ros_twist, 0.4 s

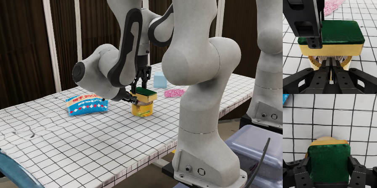R 426 59 102, -1 0 -100, 4 -100 0, 54. L 399 115 70, 3 -82 -57, -100 -4 0, 2. Camera -432 933 549, 65 -67 -36, -72 -70 0

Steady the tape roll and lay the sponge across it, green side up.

right_twist: {linear: {x: 0.000, y: 0.000, z: -0.030}, angular: {x: 0.00, y: 0.00, z: 0.00}}
right_gripper: {position: 0.014}
left_twist: {linear: {x: 0.000, y: 0.000, z: 0.000}, angular: {x: 0.00, y: 0.00, z: 0.00}}
left_gripper: {position: 0.002}
